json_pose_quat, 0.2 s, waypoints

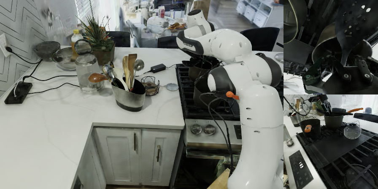R 612 -448 171, -6 -36 -93, 99 -15 -1, 43. Camera 30 471 762, 61 -47 -64, -61 -79 0
{"arm": {"position": [0.612, -0.448, 0.171], "rotation": [0.121, 0.743, 0.642, -0.144], "gripper": 0.043}}

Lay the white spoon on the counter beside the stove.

{"arm": {"position": [0.614, -0.450, 0.173], "rotation": [0.120, 0.746, 0.639, -0.145], "gripper": 0.042}}
